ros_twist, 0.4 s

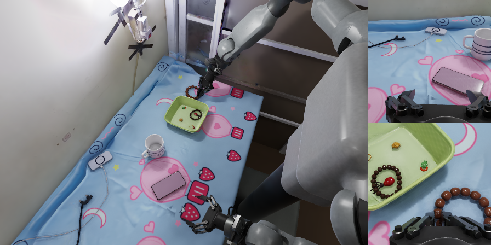R 475 -363 16, 29 35 -89, 76 -65 0, 13. L 302 211 129, 82 -12 -57, -15 -99 0, 89. Camera 266 370 979, 19 -49 -85, -93 -37 1

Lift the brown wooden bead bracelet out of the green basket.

right_twist: {linear: {x: 0.001, y: -0.001, z: -0.001}, angular: {x: 0.00, y: 0.00, z: 0.00}}
right_gripper: {position: 0.026}
left_twist: {linear: {x: 0.000, y: 0.000, z: 0.000}, angular: {x: 0.00, y: 0.00, z: 0.00}}
left_gripper: {position: 0.089}
